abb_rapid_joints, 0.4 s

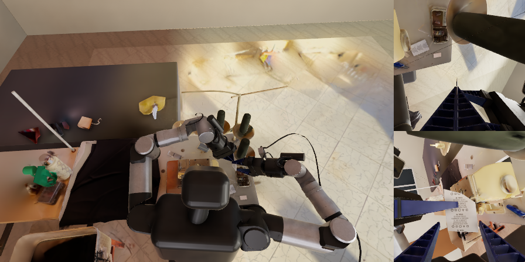R joints 35 -90 -44 -127 -146 52 -63, 294 -185 336, 33 79 -52, -19 -48 -86, 63. L joints -109 35 -67 -82 117 66 8, 328 -171 333, -7 -56 -83, 19 -82 54, 2. Camera -164 -14 1313, 56 3 -83, 4 -100 -1
T_ROB_R: MoveAbsJ [34.6,-90.0,-44.3,-126.9,-146.1,52.3,-63.3], vmax, fine, tool0;
T_ROB_R: g_MoveTo 63.0;
T_ROB_L: MoveAbsJ [-108.6,34.6,-66.8,-81.5,117.2,66.5,7.8], vmax, fine, tool0;
T_ROB_L: g_MoveTo 1.7;

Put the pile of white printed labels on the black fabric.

T_ROB_R: MoveAbsJ [35.3,-87.8,-47.4,-125.6,-146.0,56.3,-62.5], vmax, fine, tool0;
T_ROB_R: g_MoveTo 63.6;
T_ROB_L: g_MoveTo 0.0;
